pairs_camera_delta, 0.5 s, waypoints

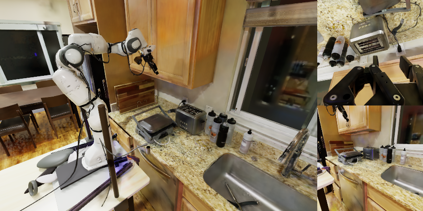R -20 -264 1173, 44 72 53, -33 -42 85, 39. Camera 1089, 0 -90 -44

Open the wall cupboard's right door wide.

position x=-32 y=-81 z=+57 rotation rx=+0.2 ry=-9.0 rz=-4.7
